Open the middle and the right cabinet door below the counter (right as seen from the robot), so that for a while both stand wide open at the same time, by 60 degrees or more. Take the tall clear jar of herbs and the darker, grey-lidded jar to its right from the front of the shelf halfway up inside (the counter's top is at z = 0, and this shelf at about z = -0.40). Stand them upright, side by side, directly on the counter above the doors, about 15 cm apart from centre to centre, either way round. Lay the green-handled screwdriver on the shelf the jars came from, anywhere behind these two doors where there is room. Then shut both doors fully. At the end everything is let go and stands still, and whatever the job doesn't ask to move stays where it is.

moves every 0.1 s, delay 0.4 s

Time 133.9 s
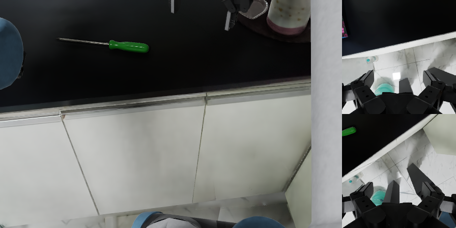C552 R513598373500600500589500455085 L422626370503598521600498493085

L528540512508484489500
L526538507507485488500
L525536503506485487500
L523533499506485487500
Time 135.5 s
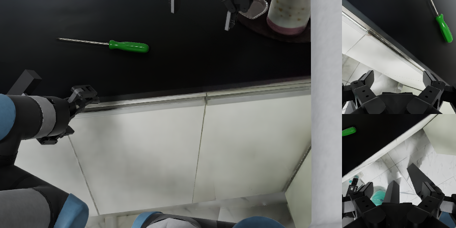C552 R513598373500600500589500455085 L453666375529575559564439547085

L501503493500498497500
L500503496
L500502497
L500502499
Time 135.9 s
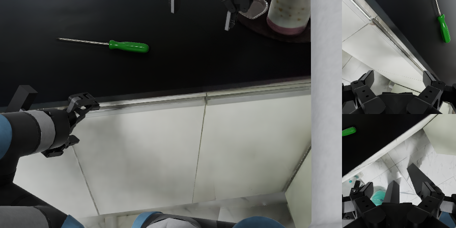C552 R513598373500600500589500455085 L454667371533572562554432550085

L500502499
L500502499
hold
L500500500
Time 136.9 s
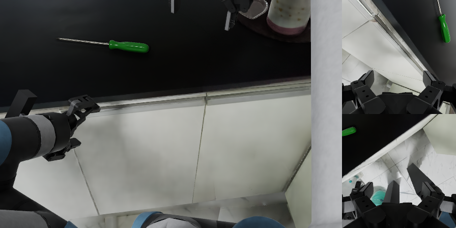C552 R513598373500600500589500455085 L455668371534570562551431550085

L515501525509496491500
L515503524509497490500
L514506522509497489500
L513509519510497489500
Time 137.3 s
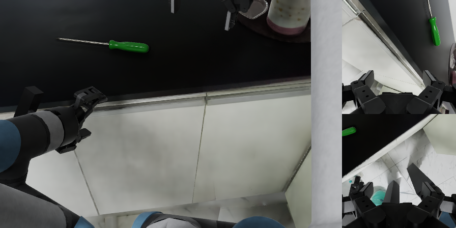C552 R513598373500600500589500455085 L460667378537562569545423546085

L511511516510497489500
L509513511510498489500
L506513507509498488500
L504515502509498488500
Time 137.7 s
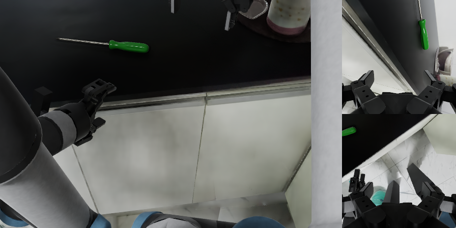C552 R513598373500600500589500455085 L465668386542549577532413538085

L501515498508498489500
L499515495508499490500
L497513493507499491500
L497512492506499492500
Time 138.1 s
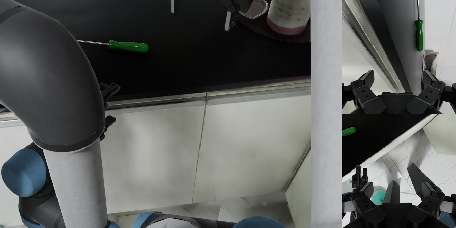C552 R513598373500600500589500455085 L468672390545534583519406528085

L497511492505499494500
L497509493503500495500
L498505496502500497500
L499502498
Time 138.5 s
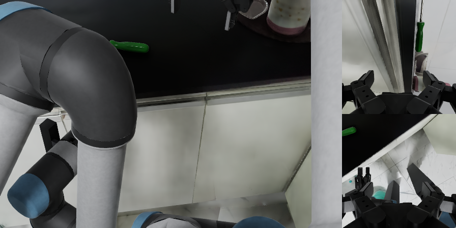C552 R513598373500600500589500455085 L467677388547518586504402518085

hold
hold
hold
hold
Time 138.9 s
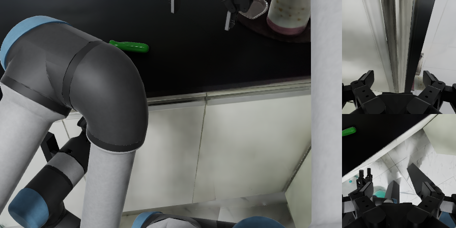C552 R513598373500600500589500455085 L466679386547512587499401514085

R500505501501500499500 L501501502500500500460
R501511501502500499500 L502501503500500500460
R501514502503501499500 L502501505500500500460
R502514502503501499500 L502500505500500500460
R501514502503501498500 L503500506500500500460
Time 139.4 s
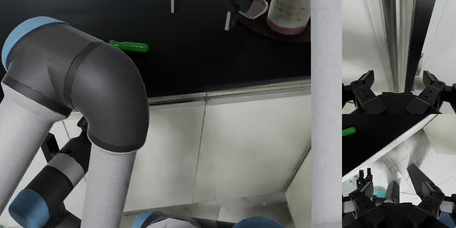C552 R513598373500600500589500455085 L466680386547511587498401514084

R501514501503500498500 L503499506500500500468
R501514501503500498500 L503499507500500500481
R502514502503501498500 L503499508
R502514502503501498500 L504499508
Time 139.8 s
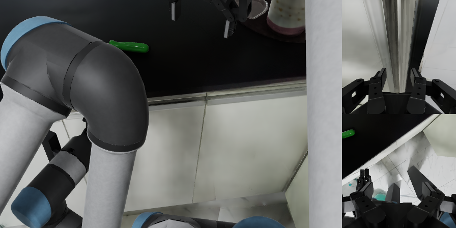C552 R513603374501600503589500454085 L467680387547512587499401514043

R501514502503501498500 L504499508
R501513501503500499500 L503498508
R501514502503500498500 L503498507
R501514502503500498500 L502498506
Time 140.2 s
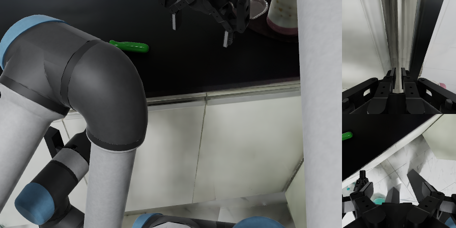C552 R513609375504600506589500454085 L468681390547512587499401514011

R501514502503501498500 L502499504
R501513501503501499500 L501498503501500500489
R502513502503501499500 L500498501501500500489
R501514502503500498500 L500498501500500500490
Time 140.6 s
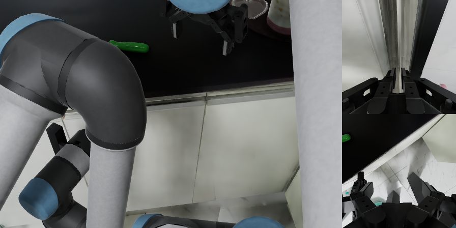C552 R514613375505599509589500454085 L469681392547512587499401514011

R501514502503500498500
R501514501503501498500
R502514502503501498500 L499499499
R502514502503501498500 L499499498
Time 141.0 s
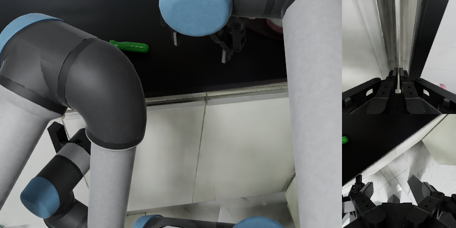C552 R514619376507599513588500453085 L470681393547511587499401514003

R501514502503500498500 L500499496500501500496
R501513501503501499500 L500499494499503500496
R501513502503501498500 L500499492498504500496
R502513502503501498500 L500499489497506500496
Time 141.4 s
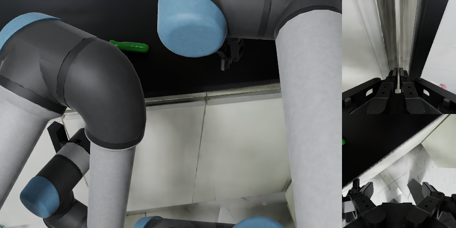C552 R515625377510598516588499452085 L470681393547512587499401514003

R501514502503500498500 L499499488497507500496
R501515502503500499500 L499499486496508500496
R501514502503500499500 L499499486496507501496
R502514502503501498500 L498499486496507501496
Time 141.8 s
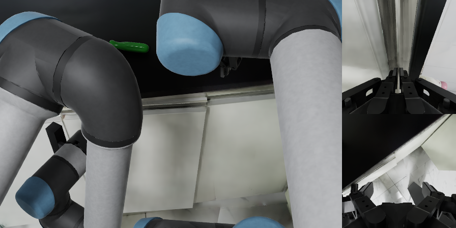C552 R515630377512597519587499451085 L470681391551514585500401516003

R502514501503501498500 L498499486496507501496
R501514501503501498500 L498499486495508501496
R501514502503500498500 L497499486494507502496
R501514502503501498500 L497499487494507503496
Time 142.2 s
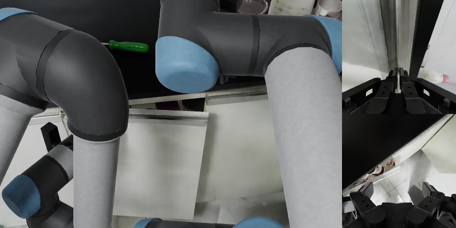C552 R516635378514596523587499451085 L470680386558518580502402521004

R501515502503501498500 L496499486494507503496
R501515502503501499500 L496499487494507503496
R501515502503500499500 L496499486494507503496
R502515502502500499500 L495499487494507503496
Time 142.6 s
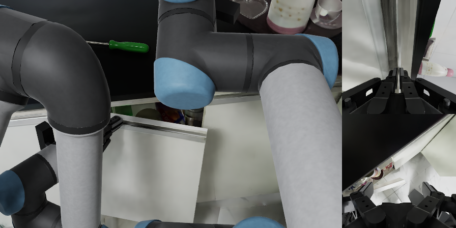C552 R516640379516595526587499450085 L469680381564524573506404526004

R502515502502500498500 L495499486495508503496
R501515502502501498500 L494499487496509503496
R501515502503501498500 L494499487497509502496
R501515502503501498500 L493499487497510502496
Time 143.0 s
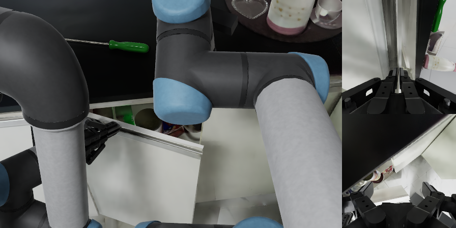C552 R516645379518594530586499449085 L467680377569531565512406532004

R502515502503500498500 L493499487497510502496
R501515502502500498500 L492499487497510503496
R501515502502501499500 L492499487497510502496
R501515502503501499500 L492499487498509502496
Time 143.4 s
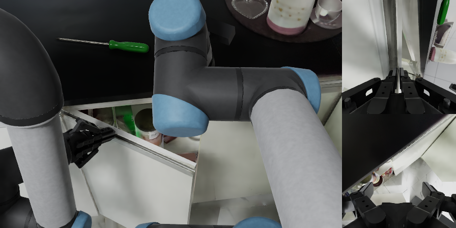C552 R517650380520592532586499449085 L465680372575537556519408535004

R501515501503501498500 L492499488499508502496
R501515501503500498500 L492499488500507502496
R501515501502500498500 L491500488500507502496
R502515502502500499500 L491500488500507502496
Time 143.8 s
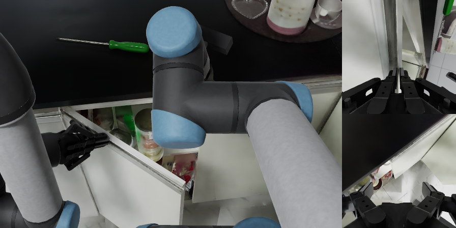C552 R517656381522591535585499448085 L462680368579541545526410535004

R502515502502501498500 L490500489501507502496
R501515502503501498500 L490500489501507502496
R501515502503501498500 L490500489501506502496
R501515502503500499500 L490500490501506502496
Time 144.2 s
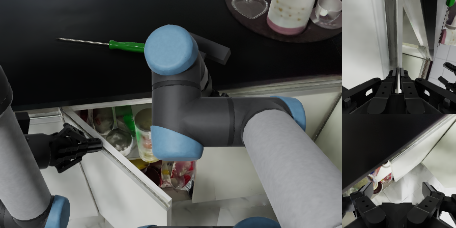C552 R518661381524589539585499448085 L458680364582543538532411533004

R502515501502501499500 L489500490501506502496
R501515501502501498500 L489500490501506501496
R502514502502501498500 L488500491501506501496
R501515502503500498500 L488500491502506501496
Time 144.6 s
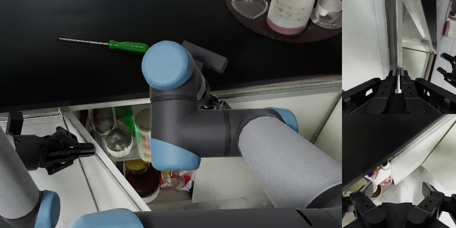C552 R518666382527587541585499447085 L455680361583545532537412528004

R502515501503500498500 L488499492502506501496
R501515501503501498500 L490499494502505501496
R501514502503501498500 L492499495501504500496
R501514502 L494499496501503500496
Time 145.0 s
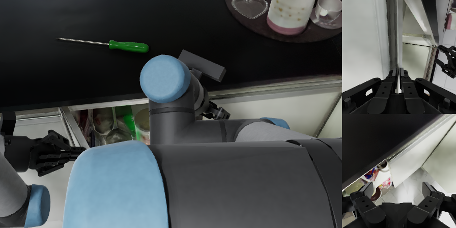C552 R519671383529585544584499446085 L450680359585546526541412523004

R501515501502500499500 L495499497
R502515501502501499500 L497499498500501500514
R501515501503501498500 L499499499500501500506
R501509501 L500499499501501500506
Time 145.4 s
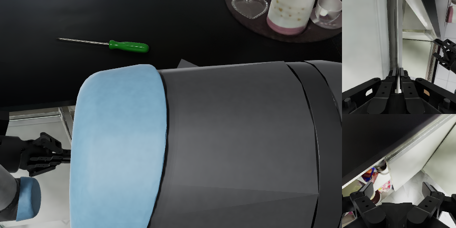C552 R519676384531583547584499446085 L446680357586547522543412519004

R501509500
R501508501502500499500
R501510501
R501509501 L498499499
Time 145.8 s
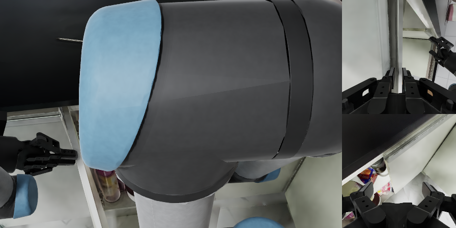C552 R520682384533581549583500445085 L445680356586547521544412518012

R501508501501500499500 L496499499
R501508501 L494499498
R500507501502501499500 L495499498
R501506500 L495498499
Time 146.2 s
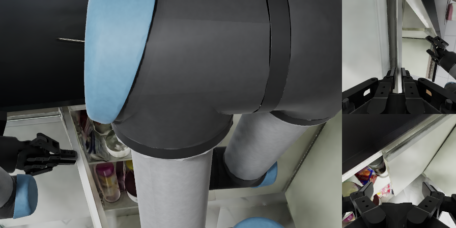C552 R520685384534579551583500445085 L445680356586547521544412517010

R500506500 L495498499
R501505500501500499500 L495498499
R500505501 L496498499
R501505501 L496498499
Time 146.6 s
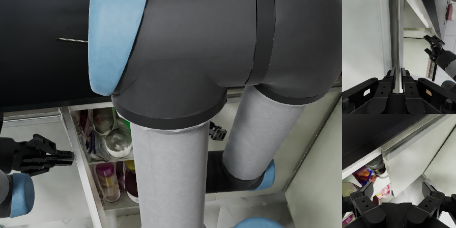C552 R520687385535578552583500444085 L444679356586547521544412517010

R500504501 L496498499
R500503501 L497499500
R500503501 L498500501500500500509
R501503501501500499500 L499501501500500500509
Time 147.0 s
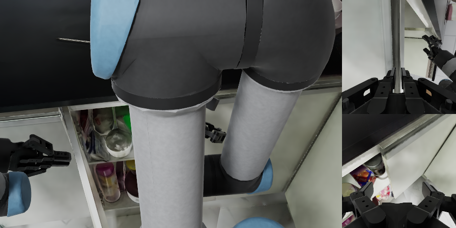C552 R520689385535577553583500444085 L442679355586547521544412517010

R500503501 L499502501500500500509
R500503501 L499502501
R500503501 L499503501
R501503501 L499503500
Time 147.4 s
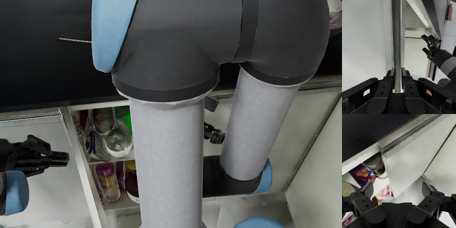C552 R520690385536577553583500444085 L441679355586547521544412517015

R501502501501500500500 L499503500500500501500
R500503501 L499503501
R500503501 L499503501
R500503501501500499500 L499503501
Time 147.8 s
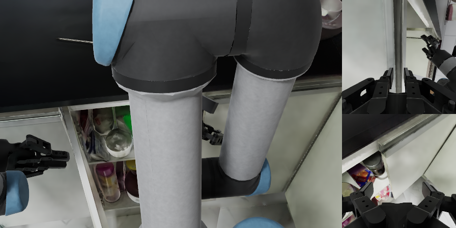C552 R520691385536577553583500444085 L441680355586547521544412517019

R500502501 L499503500
L499502500
hold
hold
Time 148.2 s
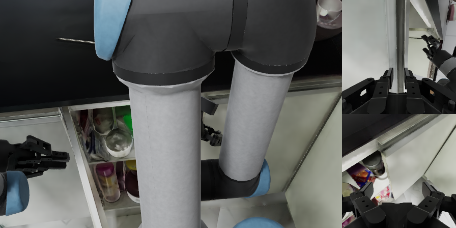C552 R521692385536576554583500444085 L441681355586547521544412518019

hold
hold
hold
R503503504
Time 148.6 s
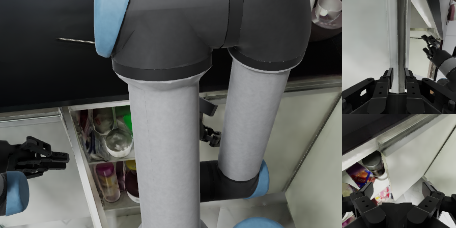C552 R521693385537575554583500444085 L441681355586547521544412518019

R506507508501501499500
R507510511502501499500
R505507508
R505507508501500499500
R506507509501500499500
R507510511502500499500
R505506507
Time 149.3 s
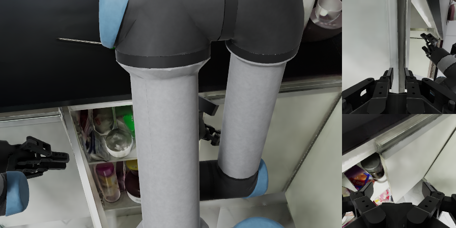C552 R522695388538574555583500444085 L441681355586547521544412517019

R505507507501501499500
R506507509502501499500
R508510512
R506507508
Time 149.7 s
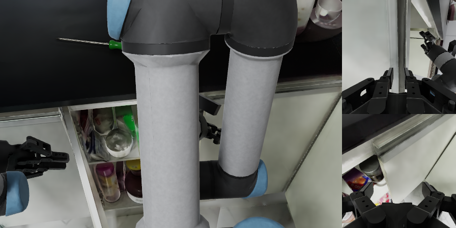C552 R524698391539573557582500443085 L441681355586547521544412517019

R505507508501500499500
R506508508502500498500
R508510511
R506507507
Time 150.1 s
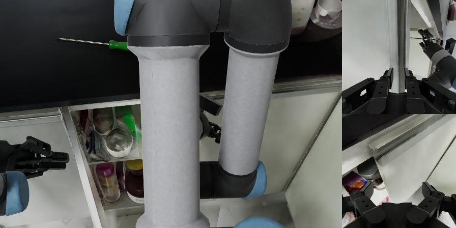C552 R526700394540571558582501443085 L441681355586547521544412517019

R505506508501501499500
R506508509
R507510511502501498500
R505507507
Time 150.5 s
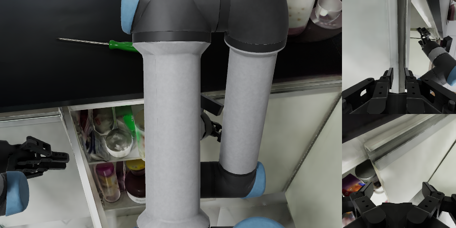C552 R528703397541569559582500443085 L441681355586547521544412517019

R503502497
R503498489499501501500
R503497484
R503497489
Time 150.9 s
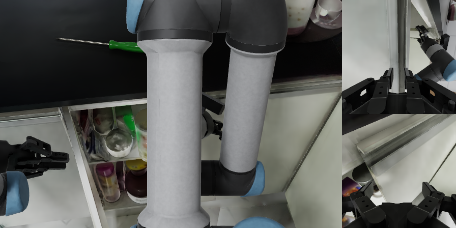C552 R530705400543568560581500442085 L441681355586547521544412517019

R503497489499501500500
R503497487499502501500
R504496484
R503497488
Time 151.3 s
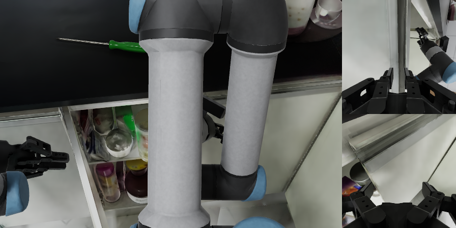C552 R531706398543568559581500441085 L441681355586547521544412517019

R503497489499501500500
R504497487499502501500
R505496484498502501500
R504497488
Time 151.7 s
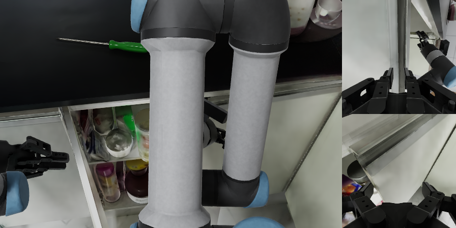C552 R532704393544569558580500440085 L441681355586547521544412517019

R503498489499501500500
R504497488499502501500
R506497484
R505497488
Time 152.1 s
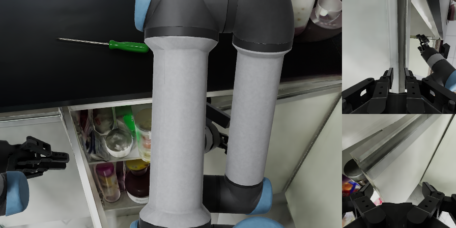C552 R533703388544570556579500438085 L441681355586547521544412517019

R498490494497501502500
R492482499495500504500
R493474498494501505500
R498476496494500505500
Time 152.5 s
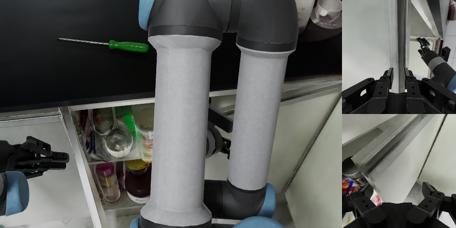C552 R535703384545571555577500437085 L441681355586547521544412517019

R501476496494501505500
R501477496494501506500
R501477496494501505500
R501477496494501505500
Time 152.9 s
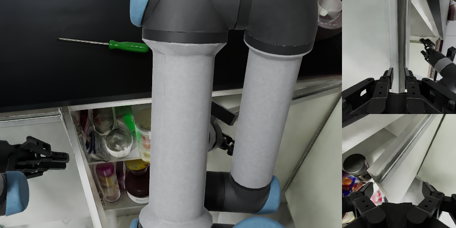C552 R533697383542576550577500436085 L441681355586547521544412517019

R505485495493503506500
R509492493492506508500
R513498492491508509493
R513498492491508510493
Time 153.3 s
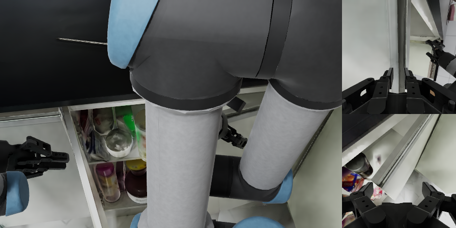C552 R533689381537582543576499435085 L441681355586547521544412517019

R513498493491507510491
R513498493491507510500
R514498495492505508491
R515499496494504507494
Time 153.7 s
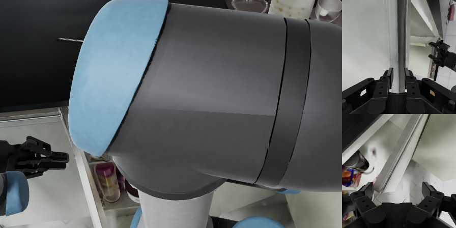C552 R536686378531590531572500430081 L441681355586547521544412517019

R514500497495502505494
R515500497496502505494
R515499498495502506494
R515499498496503506494
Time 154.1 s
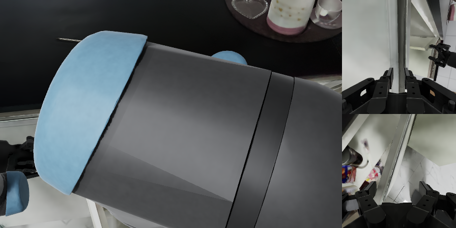C552 R541686376522596519566500425072 L441681355586547521544412517019

R515499499496503506493
R515499499496502506493
R514499499496502506494
R514500499495502506494
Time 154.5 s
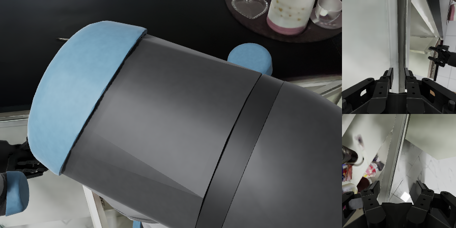C552 R547686374515598512564500423063 L441681355586547521544412517019

R515500499495502506494
R514500500496502505494
R513500498498500503500
R513500495499497502500
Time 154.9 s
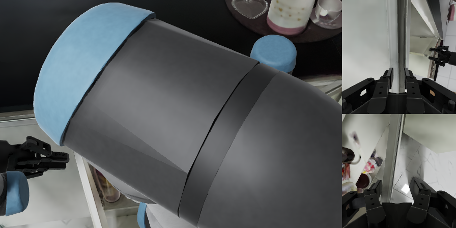C552 R552686374508599506561500421056 L441681355586547521544412517019

R514500494499495501500
R515499494500495501500
R515499495500496501500
R515499495500496501500
